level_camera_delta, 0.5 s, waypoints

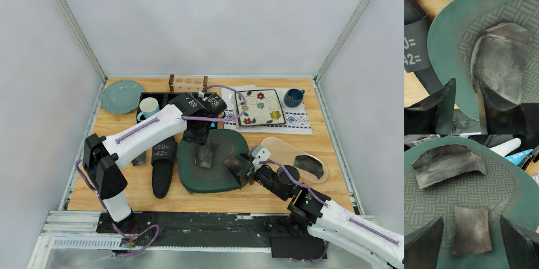R 112 690 293, -72 17 67, 67 -7 74, 63. L -34 671 370, -1 93 38, 95 12 -28, 26. Camera 856, -1 86 51, 100 1 0

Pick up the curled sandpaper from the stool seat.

R494520510500499501501 L499528490500501500501
